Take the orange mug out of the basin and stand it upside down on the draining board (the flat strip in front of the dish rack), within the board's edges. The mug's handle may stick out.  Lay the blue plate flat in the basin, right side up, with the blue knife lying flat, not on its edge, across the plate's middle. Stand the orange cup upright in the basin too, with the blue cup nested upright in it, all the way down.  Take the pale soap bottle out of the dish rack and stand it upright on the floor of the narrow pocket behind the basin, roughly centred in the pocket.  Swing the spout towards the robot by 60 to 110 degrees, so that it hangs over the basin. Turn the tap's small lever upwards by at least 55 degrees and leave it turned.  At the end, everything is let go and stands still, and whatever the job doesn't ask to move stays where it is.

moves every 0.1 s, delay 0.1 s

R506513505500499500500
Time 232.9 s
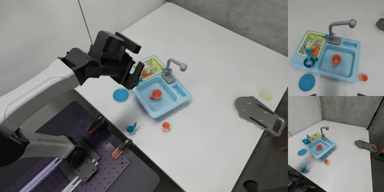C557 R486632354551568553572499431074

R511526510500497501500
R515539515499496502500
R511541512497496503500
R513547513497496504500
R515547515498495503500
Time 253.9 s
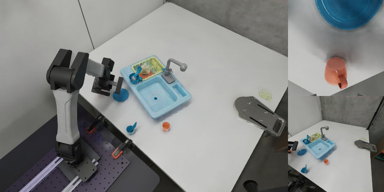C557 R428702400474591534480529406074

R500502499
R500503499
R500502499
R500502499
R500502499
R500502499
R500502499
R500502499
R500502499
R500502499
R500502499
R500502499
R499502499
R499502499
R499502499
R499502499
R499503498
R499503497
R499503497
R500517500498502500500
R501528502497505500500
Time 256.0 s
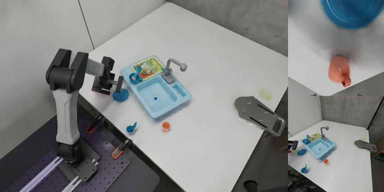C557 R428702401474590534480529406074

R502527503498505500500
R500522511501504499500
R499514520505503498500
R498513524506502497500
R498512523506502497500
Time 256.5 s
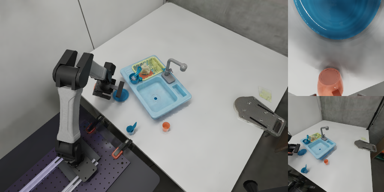C557 R428712400473592529478524405074

R497507518506502497500
R499506514505502497500
R500506512504502497500
R500509510502502498500
R500510509502502498500
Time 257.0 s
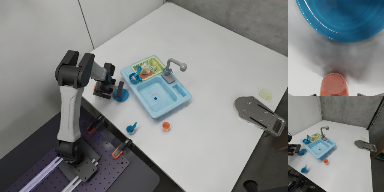C557 R427716402473591531478526406074

R499508508502502498500
R499505509502502497500
R499504510503502497500
R499503511503502497500
R500503510503502497500
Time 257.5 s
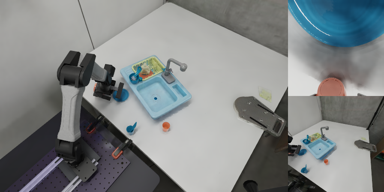C557 R426718402473591530478524406074

R501502510503502497500
R502501510503502497500
R502501510503502497500
R502501509503502497500
R501501507503502497495
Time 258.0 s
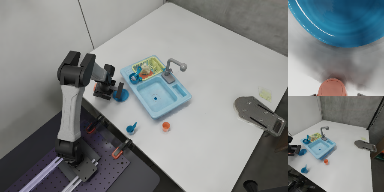C557 R426719404473591531478526406074

R501501505502502498495
R501501502501501499490
R502501499499501499490
R501502497499501500490
R500502497499500500490
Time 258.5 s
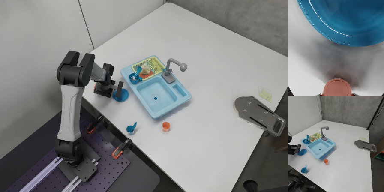C557 R426719406476591534477528407057

R500501496499500500495
R499501496499500500490
R500501496499500500495
R499501496499500501495
R499501496499500501495
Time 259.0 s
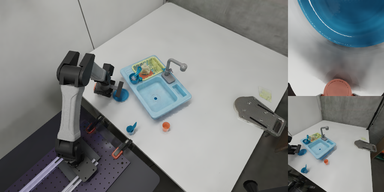C557 R426719406476591534477529407053

R499501496499500500505
R499502496
R500501496
R499501496
R499501496
R499501496
R500501496
R501478497498500498500
R502455498498500495500
R504449501496500487500
R505446508496500481500
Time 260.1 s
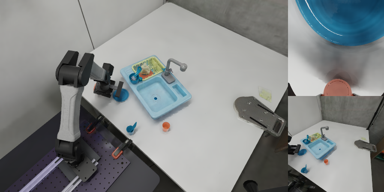C557 R427716404479592532477527406053

R507452512497501476500
R511459511495502474500
R516462506494503473500
R520460505494504472500
R523457506496505472500
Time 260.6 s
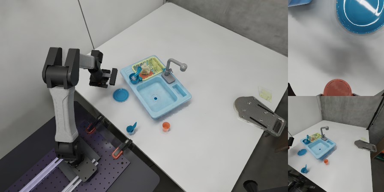C557 R428705408505596526486527405053

R525455506496505472500
R529460506496505472500
R533466504494505472500
R535470503494505472500
R535476502493504471500
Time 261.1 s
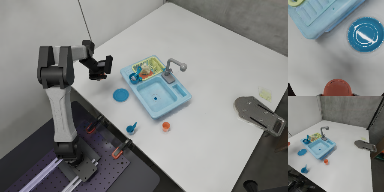C557 R436695412537590521491526404053

R536483503492504471500
R537487503492504471500
R539487503491503471500
R541485502491502471500
R543484503491501471500
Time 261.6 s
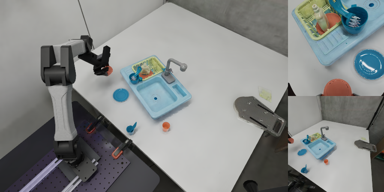C557 R448691416566574515495524403053

R545484503490501471500
R548487500489502471500
R549489498489503472500
R540490495490503480500
R537487501494503481500
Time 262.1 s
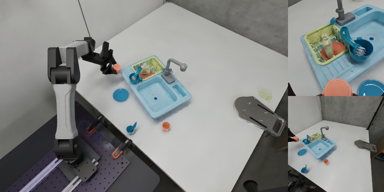C557 R462690418586550508500515401053

R532484508497502482500
R529483512499501482500
R522486512500501486500
R521488512500501487500
R519490511499501488500
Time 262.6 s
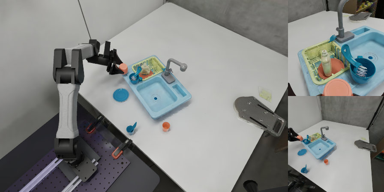C557 R471689418594532504501509400053

R518491512499501489500
R517492511499501490500
R514491510500501493500
R512493508500501495500
R510497505500501496500
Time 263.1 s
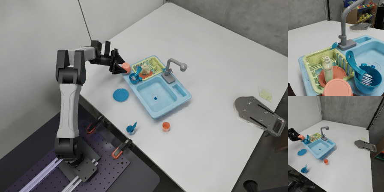C557 R475689420597522504502506400053

R509501504499501497500
R508502503
R507501501
R507499502
R507496502
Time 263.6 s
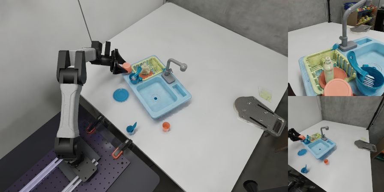C557 R476690421598520504503504400053

R507496502
R507496502
R506497502
R504497503
R501498503
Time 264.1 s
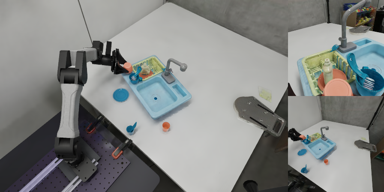C557 R477689420598520502502504400053

R499498502
R499499501
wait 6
R499504499499499500500
R499508498
R499511497497500500500
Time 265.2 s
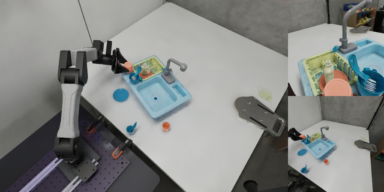C557 R478689422598519503502505400053

R499515494496500500500
R499517493495500500500
R499515493495500500500
R499512493496500500500
R499511494496500500500
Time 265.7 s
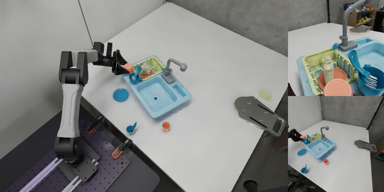C557 R478692421598519502502503400053

R499509494496500500500
R499508494497500500500
R500507495
R500505495
R500505495
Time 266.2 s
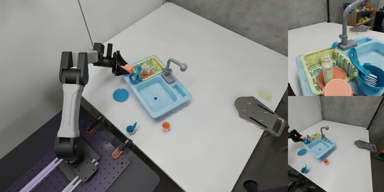C557 R478693421598519502502502400053

R499505495
R500505495
R500505495
R500504496
R500501499
R500500500
hold
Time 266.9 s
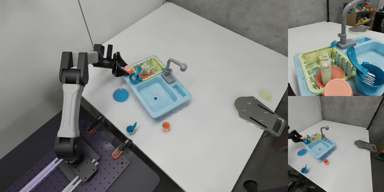C557 R478695420598519502502500400053

R500500500500500500516
R500500500500500500516
R500500500500500500510
hold
hold
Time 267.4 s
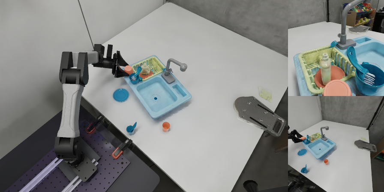C557 R478695420598519502502500400069

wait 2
R485496500
R471491500
R459486500501499501500
R462487497
R467489480500500504500
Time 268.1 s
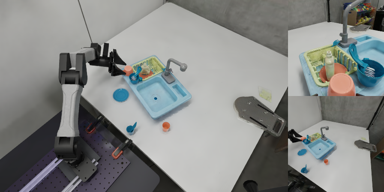C557 R471693422598519503503504400069

R475492466501503508500
R476492457502504512500
R482485467504504512500
R482477477513504516500
R478476485520504520500
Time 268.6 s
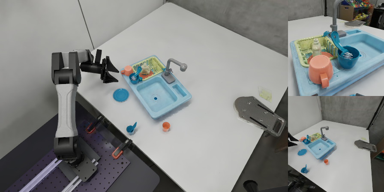C557 R462696409597525501502498400069

R484485486523504525495
R491494495526504528495
R496501504527503530492
R499504509526502530494
R500503513526501530491
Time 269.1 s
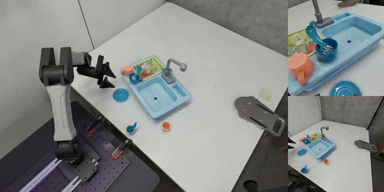C557 R459696398588547502495513401057

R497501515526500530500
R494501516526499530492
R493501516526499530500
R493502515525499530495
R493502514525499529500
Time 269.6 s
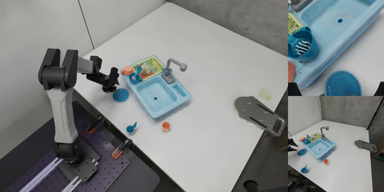C557 R462704393570571509482529406045

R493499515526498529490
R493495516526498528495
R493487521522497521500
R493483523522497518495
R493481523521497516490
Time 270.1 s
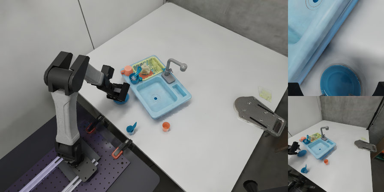C557 R463712388547586519468537413038

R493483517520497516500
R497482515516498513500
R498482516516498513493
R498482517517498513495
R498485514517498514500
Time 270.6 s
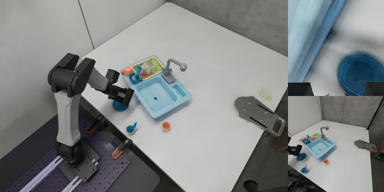C557 R463713389534589530461542418026

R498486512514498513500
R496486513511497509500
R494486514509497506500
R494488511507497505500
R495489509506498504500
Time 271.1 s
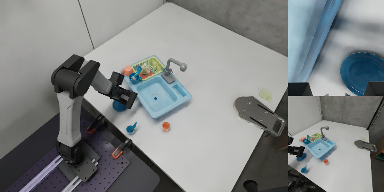C557 R464712390526589538457546423028

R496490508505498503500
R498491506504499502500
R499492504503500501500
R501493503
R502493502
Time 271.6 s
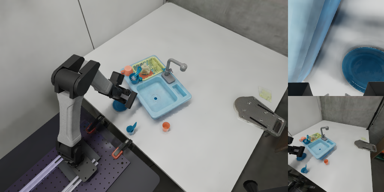C557 R462711391522588542457547423028

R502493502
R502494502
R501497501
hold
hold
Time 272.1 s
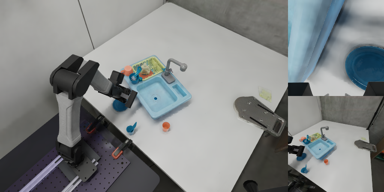C557 R462709392522587543457549424028

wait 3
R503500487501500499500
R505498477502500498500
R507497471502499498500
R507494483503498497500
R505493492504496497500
